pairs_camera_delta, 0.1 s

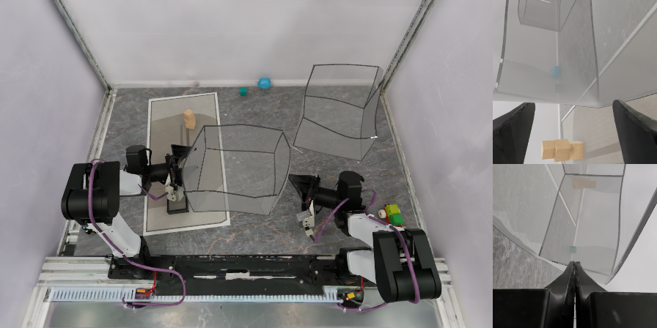R 139 48 946, -91 -20 35, -17 -60 -78, 0. L -177 -14 1018, 96 -16 25, -5 74 67, 78. Camera 966, -1 -49 -87

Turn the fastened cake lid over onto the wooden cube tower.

R: position x=-16 y=+7 z=-15 rotation rx=+0.8 ry=-4.7 rz=-4.3 | L: position x=+19 y=+12 z=-20 rotation rx=-0.7 ry=+5.7 rz=+3.8 grip=+1
